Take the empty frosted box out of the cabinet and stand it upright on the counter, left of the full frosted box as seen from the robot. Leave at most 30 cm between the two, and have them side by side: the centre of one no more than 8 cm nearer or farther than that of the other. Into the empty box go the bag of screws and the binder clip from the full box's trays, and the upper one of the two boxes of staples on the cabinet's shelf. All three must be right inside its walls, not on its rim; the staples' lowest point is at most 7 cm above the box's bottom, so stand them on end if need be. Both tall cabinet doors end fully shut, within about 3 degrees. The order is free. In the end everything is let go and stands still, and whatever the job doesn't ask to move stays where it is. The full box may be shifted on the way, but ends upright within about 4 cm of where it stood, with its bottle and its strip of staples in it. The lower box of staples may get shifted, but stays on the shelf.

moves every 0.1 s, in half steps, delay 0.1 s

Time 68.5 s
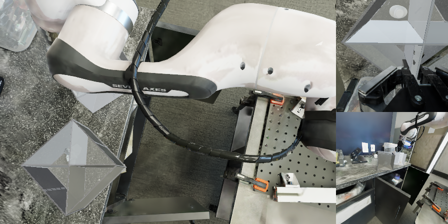C577 R438677325479598504481500402018e566608284

R535510488498500492500
R538510487500500490500
R539510485500500490500
R540510484500500490500
R540510484500500490500
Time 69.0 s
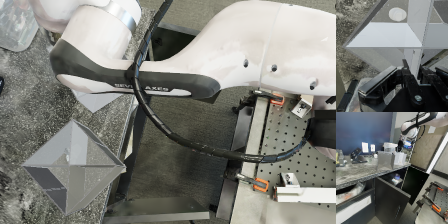C577 R440677324479598504480500402018e567604283

R541510482500500490504
R541510482500500490500
R538510480501500491509
R536510479501498491505
R534510475501498491509
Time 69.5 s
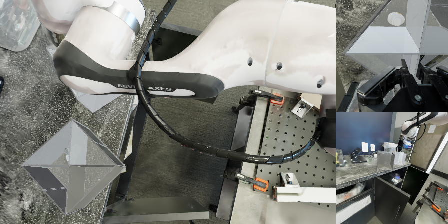C577 R442677323480598503480499402024e569601282

R532508474501498491500
R531508475500500493508
R529508476502500494500
R529508476502500494508
R528508473502500494505
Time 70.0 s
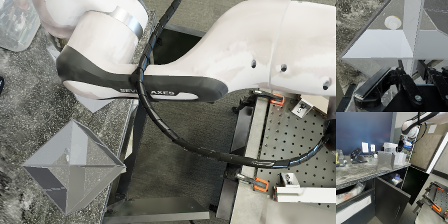C577 R443677321480598503480499402035e569598281

R527506478503500492500
R527506482503500492500
R518498491502500494500
R510488500502502494500
R508472503503502492500
